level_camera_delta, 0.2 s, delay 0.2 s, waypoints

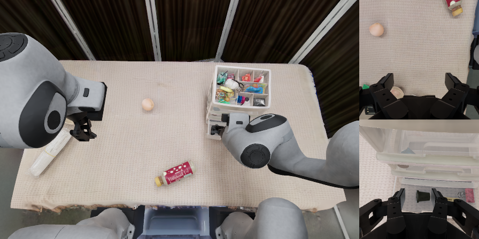R 178 766 260, -3 85 52, 100 6 -3, 44. L -261 551 208, 0 100 1, -1 1 -100, 85. Camera 860, -1 93 36, 100 1 0

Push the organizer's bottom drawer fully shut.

R516528431492498498499
